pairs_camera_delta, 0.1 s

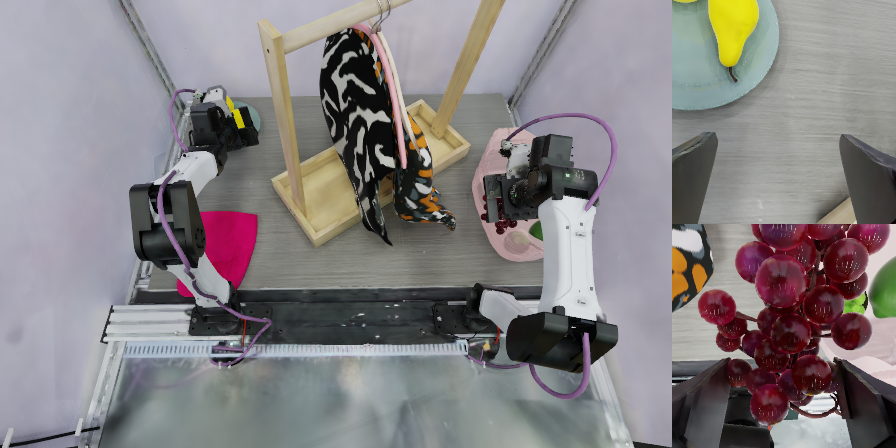R 387 -22 803, 8 2 100, 99 -10 -7, 72. L -271 -252 985, 7 -57 82, 97 -13 -18, 86. Camera 902, -1 -46 -89

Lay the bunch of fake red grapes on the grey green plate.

R: position x=-22 y=+22 z=-15 rotation rx=-0.6 ry=-1.3 rz=-1.3 grip=-41 | L: position x=+4 y=+20 z=-15 rotation rx=-2.4 ry=+3.2 rz=+1.9 grip=+1
